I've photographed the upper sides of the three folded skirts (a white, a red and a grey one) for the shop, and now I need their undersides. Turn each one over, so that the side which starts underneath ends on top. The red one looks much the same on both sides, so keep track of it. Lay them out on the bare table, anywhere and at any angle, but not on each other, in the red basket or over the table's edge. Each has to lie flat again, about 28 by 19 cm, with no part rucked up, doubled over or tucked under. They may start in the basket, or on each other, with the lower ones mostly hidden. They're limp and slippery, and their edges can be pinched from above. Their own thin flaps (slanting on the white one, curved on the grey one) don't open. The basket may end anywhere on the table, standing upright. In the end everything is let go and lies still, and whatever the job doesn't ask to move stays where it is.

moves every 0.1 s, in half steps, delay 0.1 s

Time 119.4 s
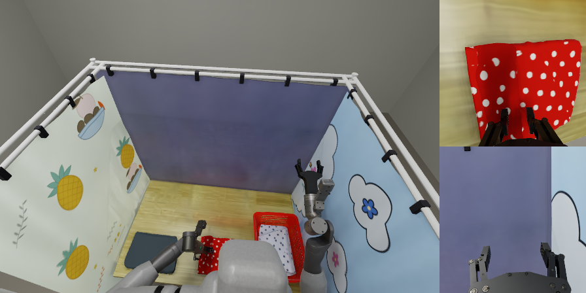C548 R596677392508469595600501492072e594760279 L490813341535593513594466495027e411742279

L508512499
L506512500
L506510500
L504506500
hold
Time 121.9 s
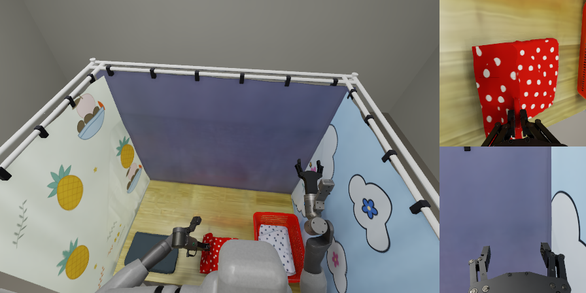C548 R596677392508469595600501492072e594760279 L488800341549586511587451495009e403733277

L426492506499498488492
L422504504499498488492
L448508500498498494492
L452520500498498494492
L448526502499500486492
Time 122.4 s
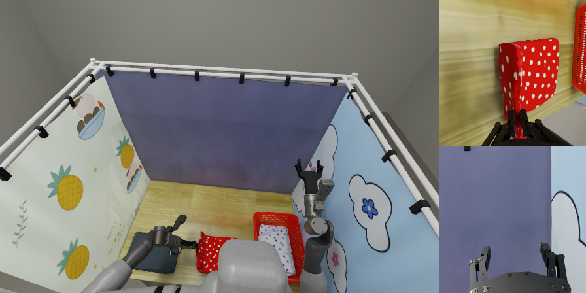C548 R596677392508469595600501492072e594760279 L474798342559580510581441495009e396720272

L438538503499498488492e492480499
L452538502499496488492e494486506
L466530499498498494492
L476526502498500494492
L482522503499500492492
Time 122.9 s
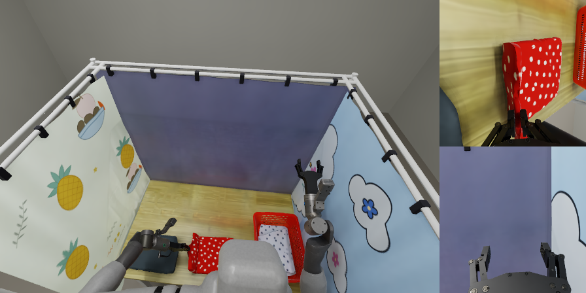C548 R596677392508469595600501492072e594760279 L463806342567574510574433496009e396718271

L484522503499498492492e503504508
L488518503500498494492e501500510
L488514501
L490510503
L492510503
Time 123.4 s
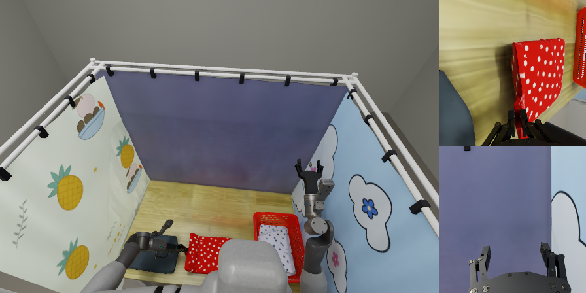C548 R596677392508469595600501492072e594760279 L460810342570570510571429497009e396720272

L492510501
L492510501
L494510500
L498504502e499494508
Le497492508
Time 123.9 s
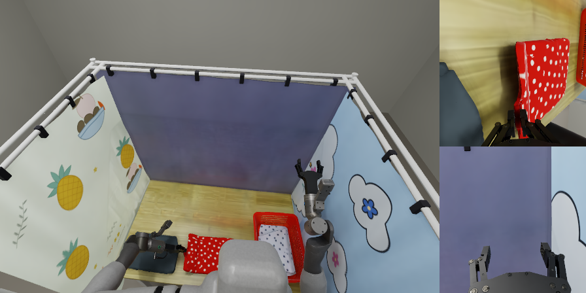C548 R596677392508469595600501492072e594760279 L458812342571570510571429497009e397721273

hold
hold
hold
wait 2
L494496500500500504534
L488490501501500510534
